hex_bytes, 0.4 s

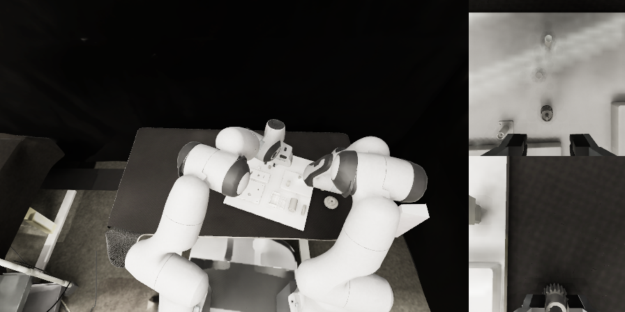R 439 1129 608, 0 100 1, 94 1 -34, 15. L 184 1090 714, 3 100 -3, 93 -4 -36, 34. Camera 1152, 1 82 57, 100 -1 0

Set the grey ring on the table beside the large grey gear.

81580180380480B804FFF80480480080B80480A918
